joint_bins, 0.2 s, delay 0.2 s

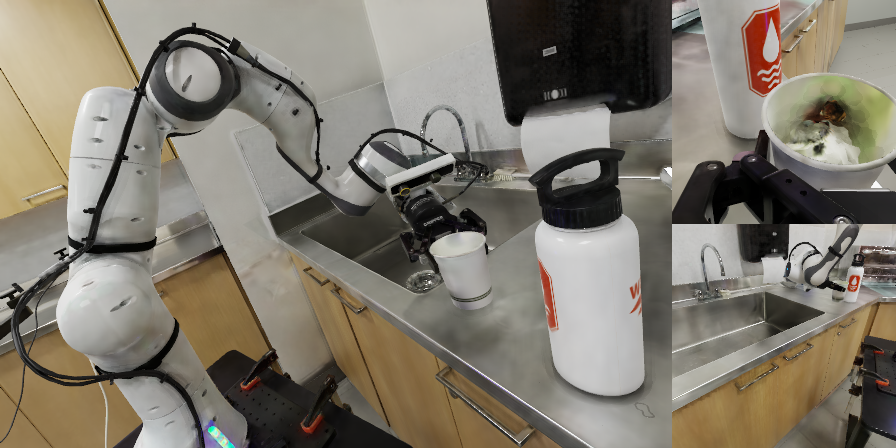R joints -14 29 -3 -111 -56 89 -35, 388 -357 114, -66 -69 -30, -72 70 -3, 83. Camera -67 -581 400, 65 69 -31, 61 -72 -32

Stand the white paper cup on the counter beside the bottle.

127 129 127 129 126 130 127 237
